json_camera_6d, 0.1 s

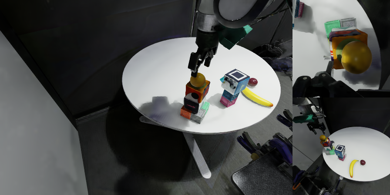R 211 -102 602, 7 71 71, -72 52 -46, 84. Camera 660, -9 -69 -71
{"arm": {"position": [0.211, -0.102, 0.602], "rotation": [0.693, 0.476, -0.541, -0.718, 0.524, -0.458], "gripper": 0.084}}

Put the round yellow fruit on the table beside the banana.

{"arm": {"position": [0.212, -0.089, 0.620], "rotation": [0.687, 0.481, -0.544, -0.722, 0.537, -0.436], "gripper": 0.084}}
